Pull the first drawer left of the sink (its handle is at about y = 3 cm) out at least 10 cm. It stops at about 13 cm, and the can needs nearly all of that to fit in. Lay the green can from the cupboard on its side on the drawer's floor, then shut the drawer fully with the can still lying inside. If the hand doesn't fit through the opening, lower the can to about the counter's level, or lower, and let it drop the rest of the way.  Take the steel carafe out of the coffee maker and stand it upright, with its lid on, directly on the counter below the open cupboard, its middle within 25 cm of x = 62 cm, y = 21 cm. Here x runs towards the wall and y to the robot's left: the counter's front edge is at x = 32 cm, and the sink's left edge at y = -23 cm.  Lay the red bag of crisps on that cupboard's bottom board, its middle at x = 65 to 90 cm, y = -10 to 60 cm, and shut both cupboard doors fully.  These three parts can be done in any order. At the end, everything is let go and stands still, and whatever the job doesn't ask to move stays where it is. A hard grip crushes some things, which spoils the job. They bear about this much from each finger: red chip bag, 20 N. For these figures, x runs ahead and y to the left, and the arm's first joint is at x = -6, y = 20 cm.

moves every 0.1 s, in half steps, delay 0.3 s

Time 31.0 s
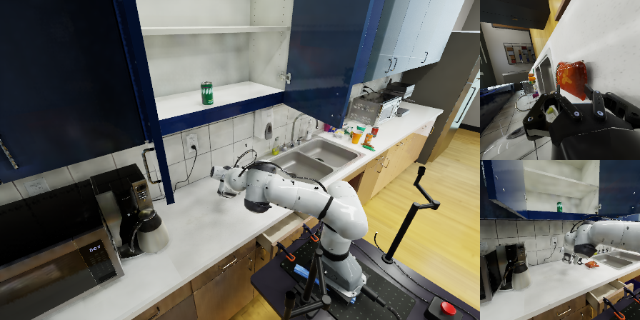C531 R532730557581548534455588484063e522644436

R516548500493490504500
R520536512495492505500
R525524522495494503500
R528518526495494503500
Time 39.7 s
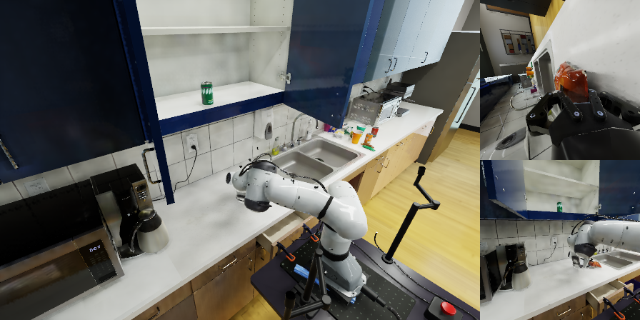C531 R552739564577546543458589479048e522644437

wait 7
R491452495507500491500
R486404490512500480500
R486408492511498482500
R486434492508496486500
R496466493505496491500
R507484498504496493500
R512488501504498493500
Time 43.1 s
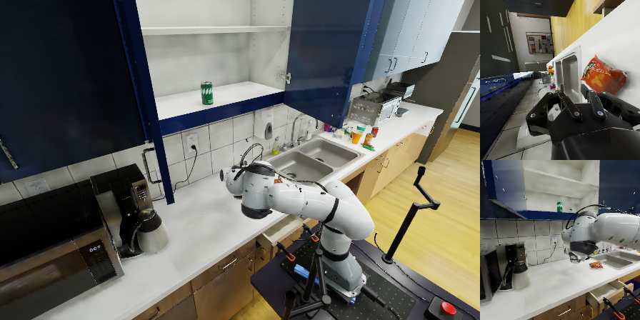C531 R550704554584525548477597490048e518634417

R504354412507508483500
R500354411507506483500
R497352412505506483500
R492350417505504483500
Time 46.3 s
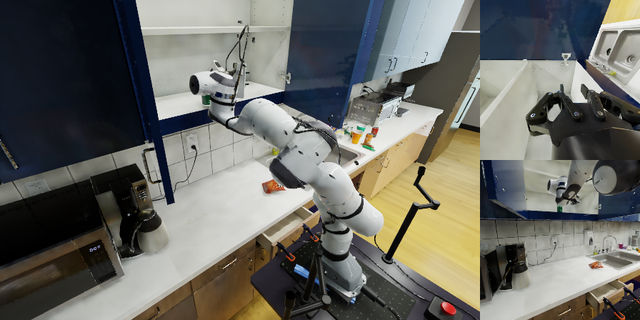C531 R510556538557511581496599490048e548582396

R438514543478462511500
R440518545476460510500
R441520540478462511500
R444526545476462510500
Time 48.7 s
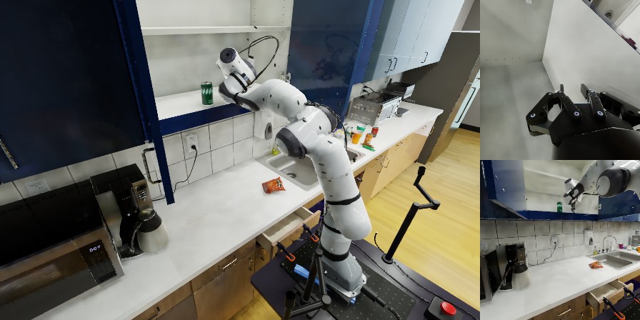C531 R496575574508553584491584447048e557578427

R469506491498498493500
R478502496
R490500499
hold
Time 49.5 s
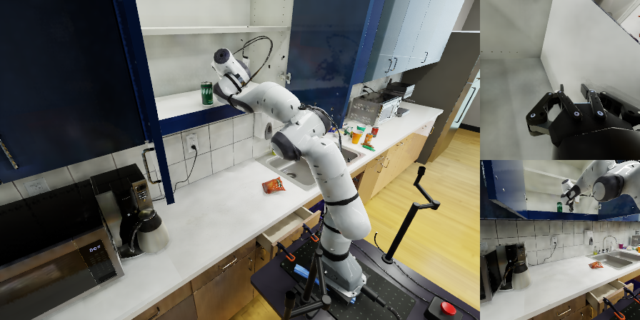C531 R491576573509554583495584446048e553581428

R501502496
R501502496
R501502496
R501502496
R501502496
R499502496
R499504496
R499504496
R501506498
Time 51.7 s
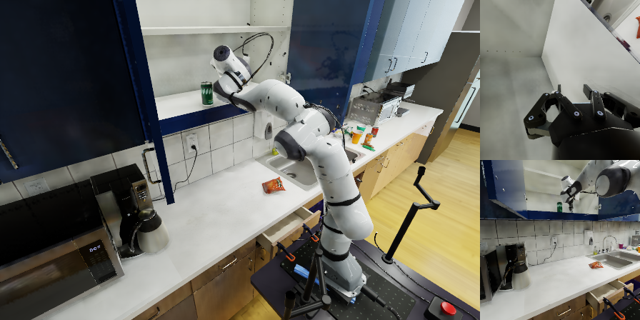C531 R490572566508554584496584446059e556578424

R500472434498504514500
R495480436495502526500
R494486440491502539500
R493490442489502549505
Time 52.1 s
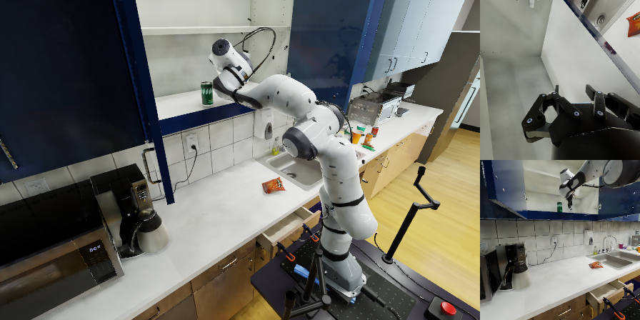C531 R489567555506556583494583444069e561574418

R490492439486500556505
R488494440485498560506
R483500443482496564500e664488589
R482498445479494567500e648500581
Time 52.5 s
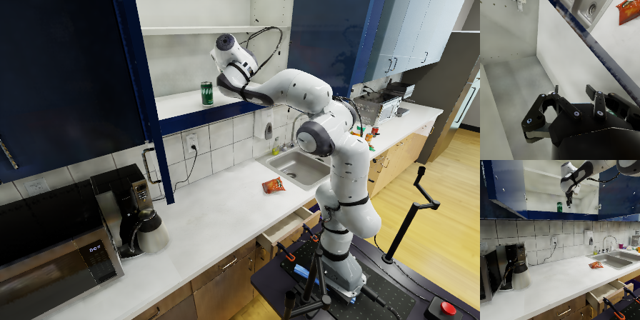C531 R487565546498558581480579443072e572569417

R490484445482496566500
R492474446486500565500
R492472448488500565500
R491476450489502563506
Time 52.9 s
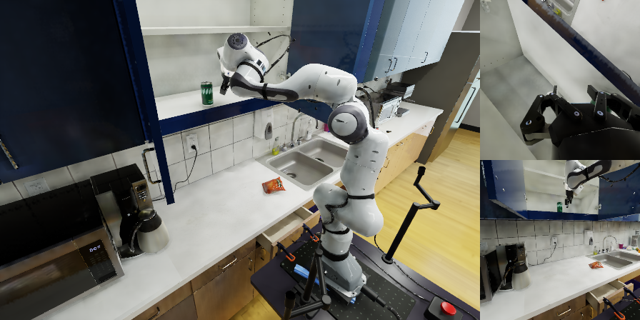C531 R484568537481563576461566436076e592567426

R494478453489502561506
R496480453489504561510
R498482454489504561505
R506486472493504546505
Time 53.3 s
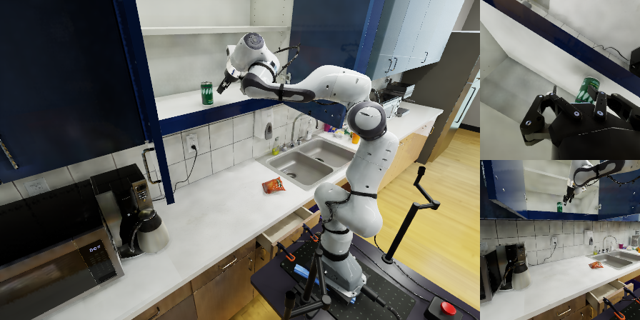C531 R481567528461560570446546430080e607569432

R508488477493504542500
R509486482494506538500
R507486483494506538500e534504481
R510486493496508528500
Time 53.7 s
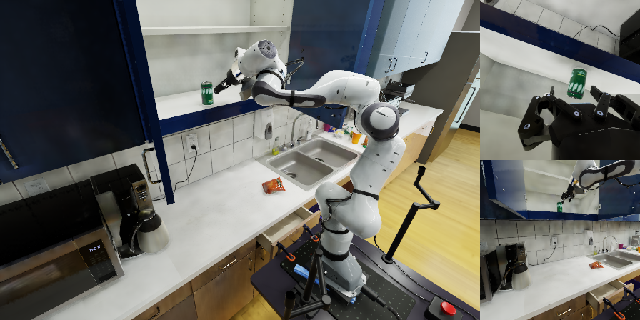C531 R478566519446552566437527427088e617571433

R513488499497508524500
R512486503498508520500
R510486503498508522500
R512486503498508522500
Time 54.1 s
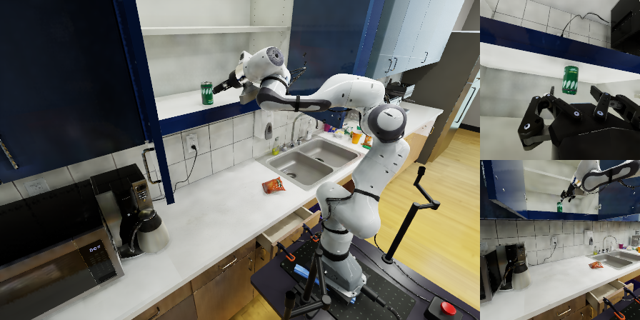C531 R477565514438546563435514426088e622572433

R512488503498508522500
R513488506497508520500
R515488513498508514500
R516488519499508510500
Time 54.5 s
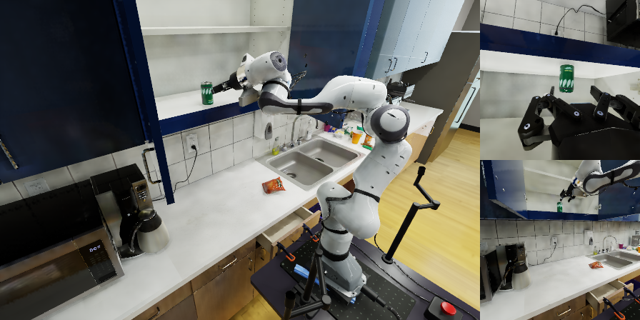C531 R476565511434542562434506425088e624573432

R516488523502508507500
R516488525503510505500
R516488525503510505500
R513488522503508503500
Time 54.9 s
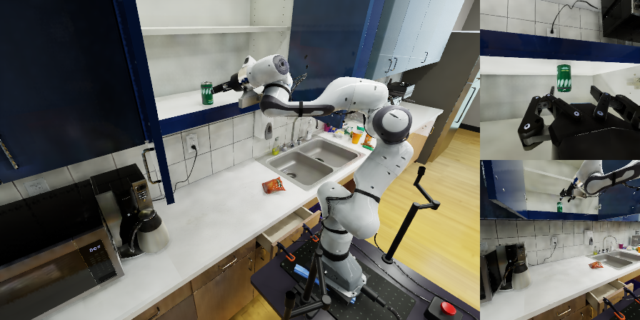C531 R476565509431539561434501425088e625573432

R506492516
R500496508
R495498505
R495498503
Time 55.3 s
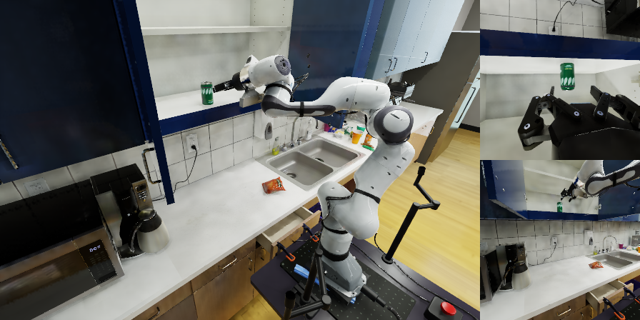C531 R478564512432537563432500427088e626573431

R498496501
R499494504
R501494502
R501496502
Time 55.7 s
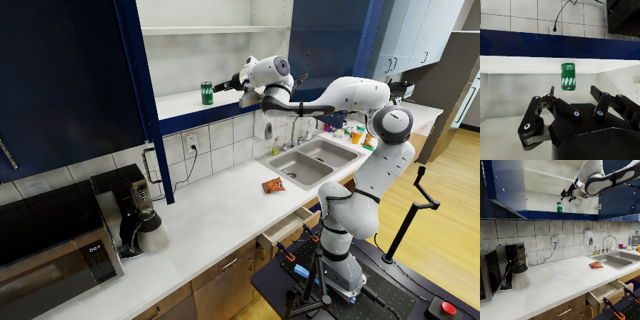C531 R478564512433537564431500427088e625572430

hold
hold
hold
hold
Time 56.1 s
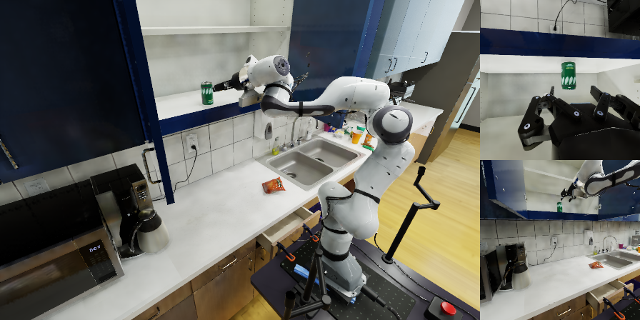C531 R478564512433537564431500428088e625572430

R478512519
R457522536
R441530548
R429534555
R427528552
R433522548
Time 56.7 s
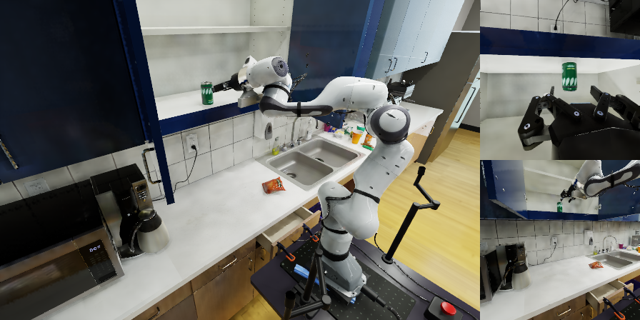C531 R476565515433537565431501428088e622572430

R449510536
R457506529
R464502525
R469504522
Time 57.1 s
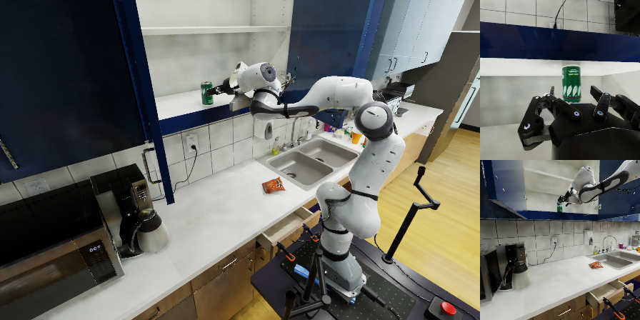C531 R467571522433537565431501428088e612569432

R472504519
R475504516
R477504514
R478504513
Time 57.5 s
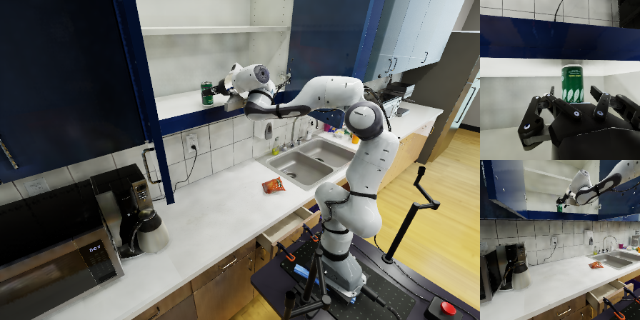C531 R463573526434537565430500429088e605568432

R480504513
R480502511
R486500506498496499460e477498494
R489498503498496499460
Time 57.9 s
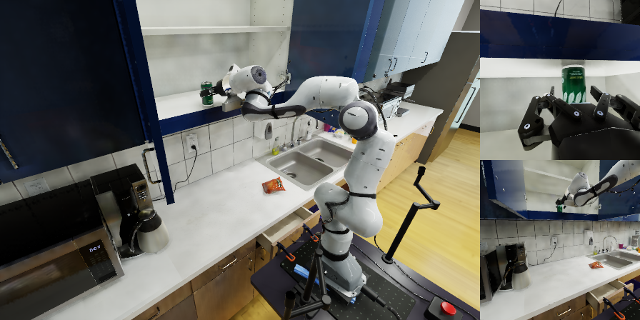C531 R461574529434537565430500429088e601568432

R491496502500496500460
R495498503501498498460
R498498501501498498460
R499498502500498500460
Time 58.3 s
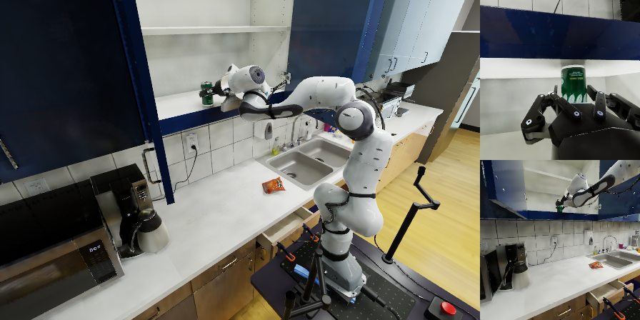C531 R459574529433537565430500428069e599568431

R499498502500498500460
R499498502500498500460
hold
hold
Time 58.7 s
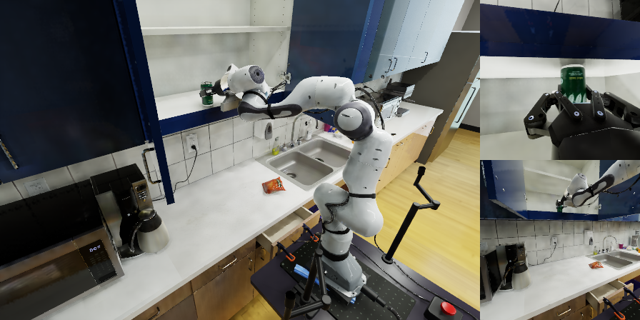C531 R458574530433537564431500428059e598568431

hold
R497498497
R497498497
R497498497
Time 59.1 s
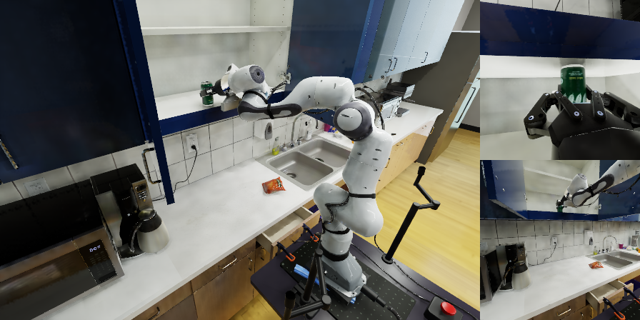C531 R459574530433537564431500428059e598568431

hold
hold
hold
hold
hold
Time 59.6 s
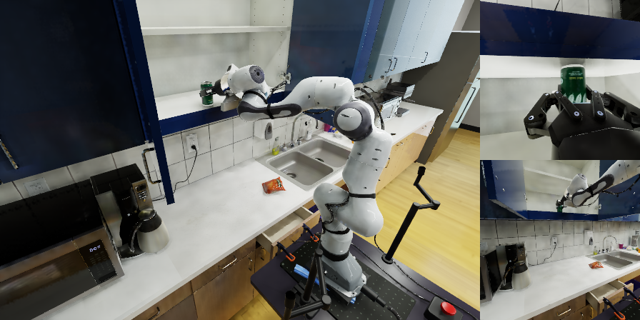C531 R458574530433537564431500427059e598568431

R523474477
R542448454
R564452435
R577470424
R587492420
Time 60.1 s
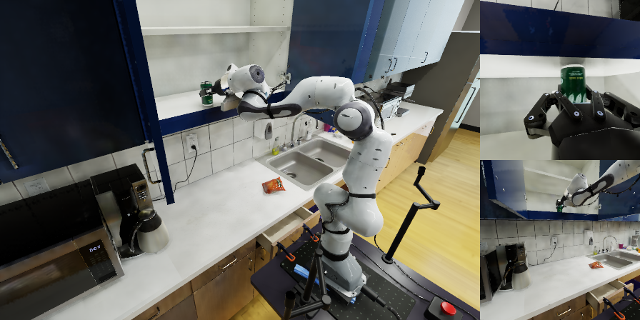C531 R459573529433537564431500427059e599568430

R574508435
R575528440492506498490
R578546445491510495490
R583558442490514493490
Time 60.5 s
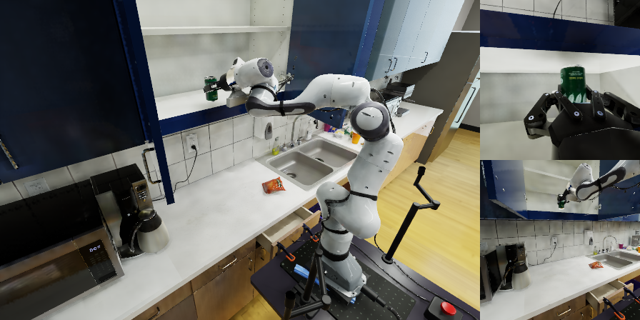C531 R466566520433537564431501427059e610568429

R567548454491512493490
R562560472490516491490
R559572489487520488490e533504472
R560588500485526486490e521500469
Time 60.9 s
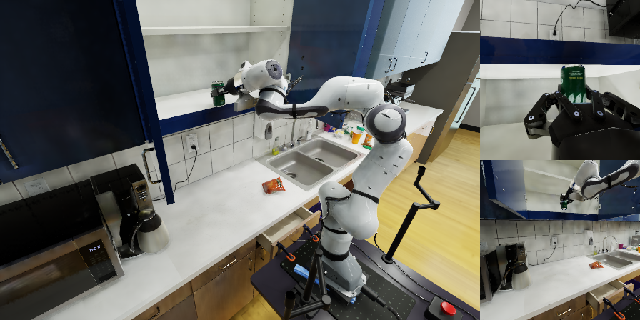C531 R475571513435541564429499429059e620570428

R549572501486522490490
R545576502484522489490
R546580505482524489490
R550590508481528486490
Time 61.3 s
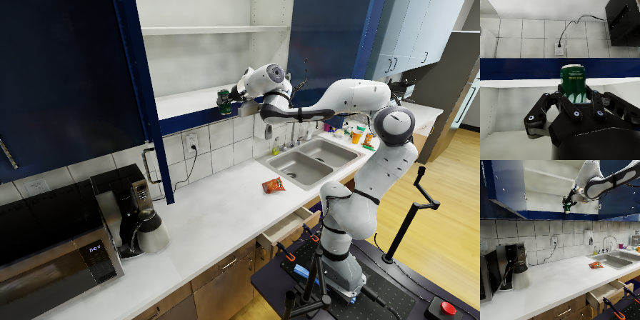C531 R481581512443549566425500434059e625571426

R542572505487524488490
R542574507485526487490
R543580508485528487490
R549590511481530484490
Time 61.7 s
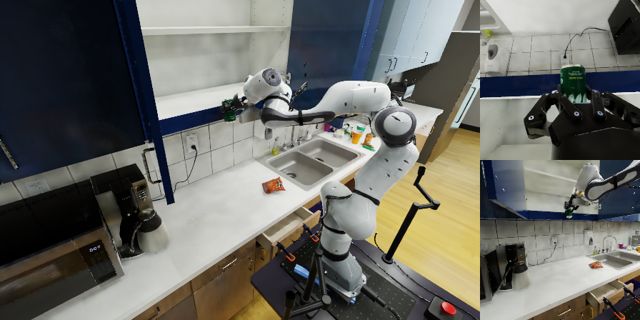C531 R486592513452558566419499441059e625571424

R541572509487524488490
R542574512487526488490e477488477
R546578513485526487490e475488478
R552588514481530486490
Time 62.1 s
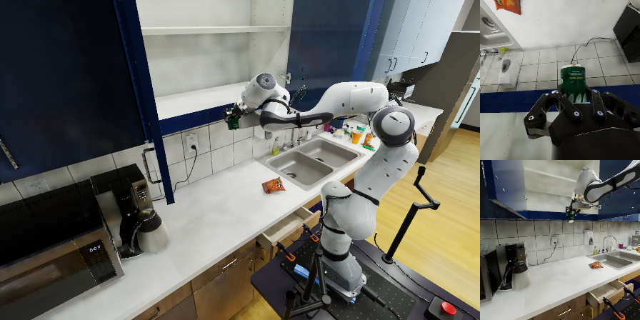C531 R491603514462566565414500449059e623570424

R545572510485526487490
R545572510484526489490
R549578511482526489490
R556588514480530488490
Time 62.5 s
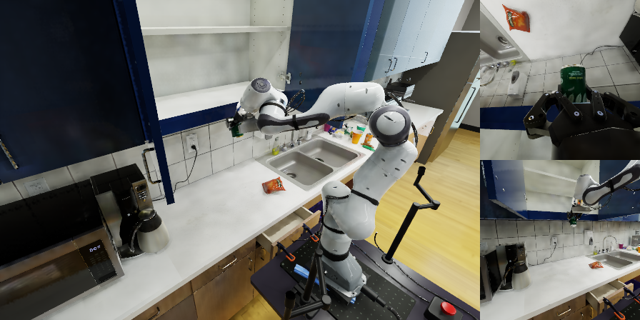C531 R496614516472574561410501457059e620569422

R551572512484526489490
R551574512484526491490
R553578511482526491490
R559588510478528490490
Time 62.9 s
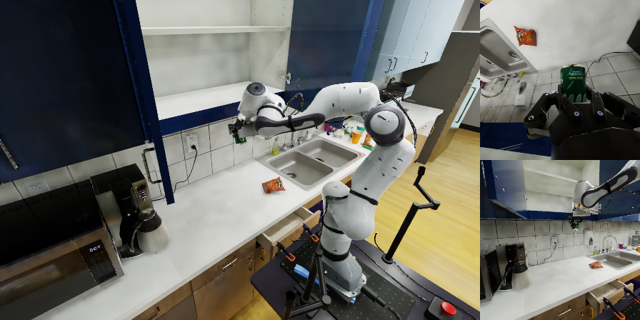C531 R500625517482581556406503465059e617568422

R552572508484524491490
R552572506482524491490
R555576505479526492490
R561584505475528491490
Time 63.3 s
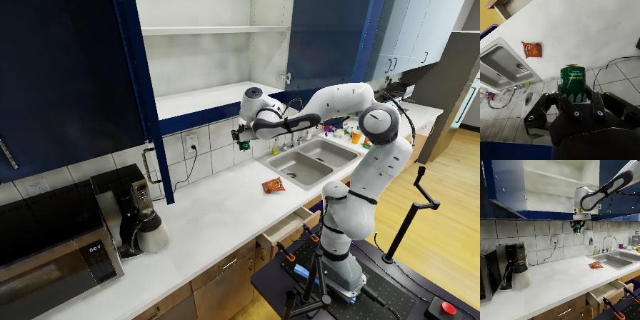C531 R505634518489586550404503473059e614567422

R553570504481522493490e470494496
R553572502479522492490e468496495
R556574501477522492490
R563584503475522491490
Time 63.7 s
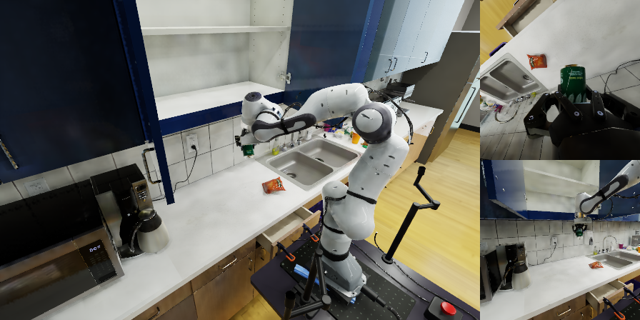C531 R512646519496592540402503483059e610567423

R557568503482518491490
R560570502479518492490
R559574498478520496490
R565582497474522497490
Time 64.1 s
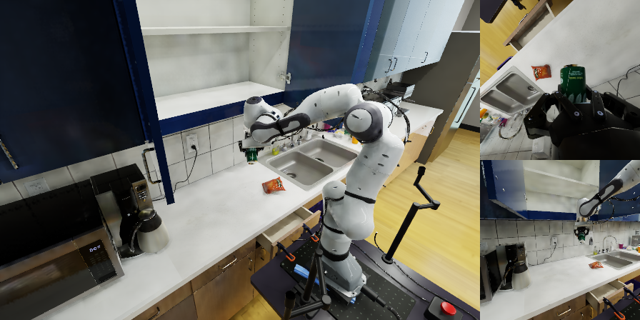C531 R518657519501596529400504491059e605566423

R554568499480518497490
R554570499482520497490
R553574496482522499490
R558582493479524500490
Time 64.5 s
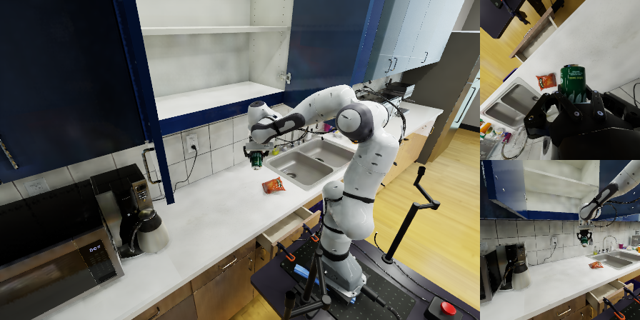C531 R525667520504598517400504499059e600566424

R551570496484518500490
R555570495485520500490
R558574493485522502490
R565582489484524504490
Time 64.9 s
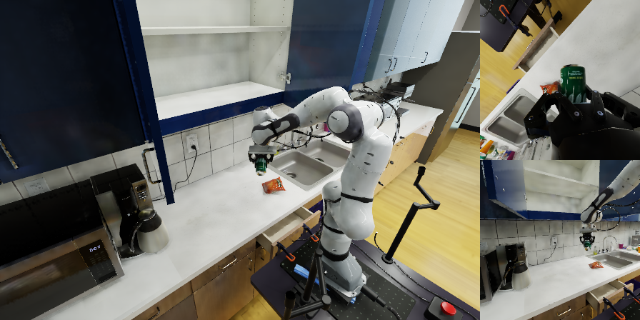C531 R532676519504600506400503508059e595566425

R558568491487520503490
R563570491489522503490
R565574489488524505490
R573582485488526507490
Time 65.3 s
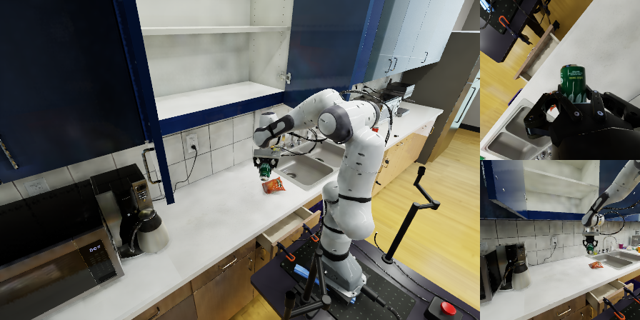C531 R538685518501600498401501516059e589567425

R566568487491522504490
R571570484490522506490
R569570482492524508490
R573578477490528512490
